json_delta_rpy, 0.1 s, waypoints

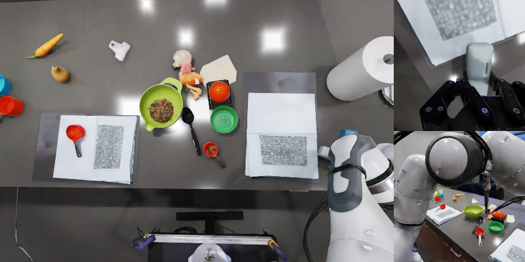R 428 -514 77, 3 -2 -100, 90 -43 3, 44. Camera 448 -16 867, 13 6 -99, -4 -100 -6

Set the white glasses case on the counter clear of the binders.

{"arm": {"position": {"x": -3.4, "y": -72.1, "z": -3.4}, "rotation": {"roll": 0.8, "pitch": 1.4, "yaw": 1.3}, "grip": 0.05}}
